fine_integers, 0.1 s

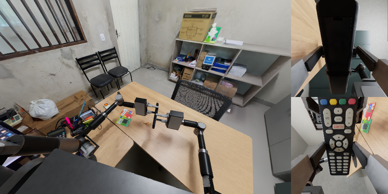R 543 36 202, 0 100 -1, -2 -1 -100, 48. L 603 55 205, 0 -100 0, 1 0 100, 62. Base. Head 14 43. Camera 139 20 767, 71 18 -68, 24 -97 0
54281,3595,20191,-15796,135,144,4812,60338,5454,20502,15705,97,-78,6231,0,0,0,2507,7490

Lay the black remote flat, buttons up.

54299,3562,20394,-15765,128,131,4164,60362,5401,20862,15682,49,10,6725,0,0,4,2498,7484
